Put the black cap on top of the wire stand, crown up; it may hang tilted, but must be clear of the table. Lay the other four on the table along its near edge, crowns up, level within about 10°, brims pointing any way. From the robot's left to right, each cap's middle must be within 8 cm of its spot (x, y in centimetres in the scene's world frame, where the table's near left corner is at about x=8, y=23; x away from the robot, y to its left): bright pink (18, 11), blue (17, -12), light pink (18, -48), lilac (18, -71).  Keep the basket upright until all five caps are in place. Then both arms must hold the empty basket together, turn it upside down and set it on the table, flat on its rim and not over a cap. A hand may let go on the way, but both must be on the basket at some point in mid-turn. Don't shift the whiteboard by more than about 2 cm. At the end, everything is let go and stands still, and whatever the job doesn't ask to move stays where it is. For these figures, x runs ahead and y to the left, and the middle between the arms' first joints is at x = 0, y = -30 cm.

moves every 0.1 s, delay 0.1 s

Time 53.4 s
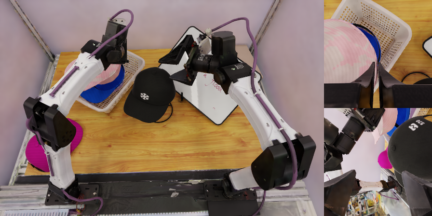C561 R501629358417533544538593501085 L454655391490563577599510505003

R471490508487485513500 L504431480527505491498
R469489508485483515500 L509423480532508488498
R476488504489486512500 L505437485527506491498
R475488504488485512500 L507438483527508490498
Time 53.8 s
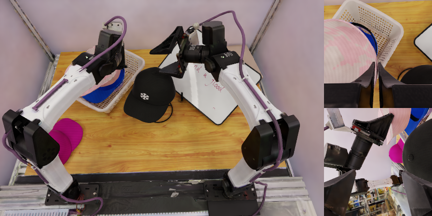C561 R493627363410528532528596495085 L456647384498553585600503500003

R475488504486484513500 L507439481528508489498
R478487504489486511500 L504452481524507491498
R478492506487485511500 L502445475525507490498
R479493506485484510500 L501436474528507487498
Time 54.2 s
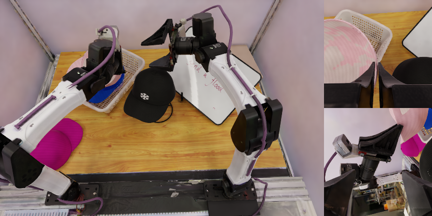C561 R485624367404520517518597487085 L459640377510538592600495491003

R480489507487485510500 L499441473526506488498
R481491506488485509500 L498440467527506487498
R483493504487486508500 L497438466528506487498
R485492504489487507500 L496445466526505488498
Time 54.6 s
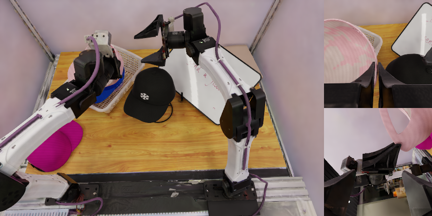C561 R479621371401513505512597480085 L459633368518524595598489484003

R489494503490489506500 L494445464527505487498
R492497501491491504500 L494444462528505486498
R495499500492493503500 L493450465526505487498
R497499499495495501500 L493449463527505487498
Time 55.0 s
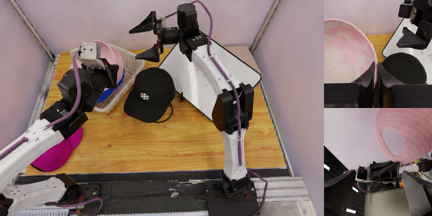C561 R474618373400507495508596474085 L460625356527504596595482474003

R498501497496496500500 L493447461528506486498
R500503497497497500500 L494454466525505488498
R500506497496497499500 L494454465525505488498
R500507498495498499500 L494455468525504488498
